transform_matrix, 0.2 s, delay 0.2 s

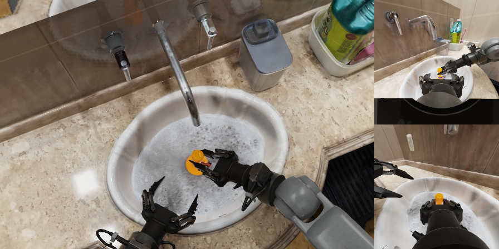R 401 -126 4, 66 53 -53, 62 -78 0, 30. L 330 -57 88, 57 -67 -48, -77 -64 0, 89. Camera 167 -7 1178, 26 -11 -96, -38 -92 0
right matrix: 0.417 0.623 0.662 0.401 0.335 -0.782 0.526 -0.126 0.845 0.002 -0.535 0.004; gripper: 0.030
left matrix: 0.302 -0.767 0.565 0.330 -0.366 -0.641 -0.674 -0.057 0.880 -0.003 -0.475 0.088; gripper: 0.089

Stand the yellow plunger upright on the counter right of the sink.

right matrix: 0.416 0.621 0.664 0.402 0.333 -0.784 0.524 -0.128 0.846 0.003 -0.533 0.029; gripper: 0.000
left matrix: 0.303 -0.768 0.565 0.330 -0.366 -0.641 -0.675 -0.057 0.880 -0.002 -0.475 0.088
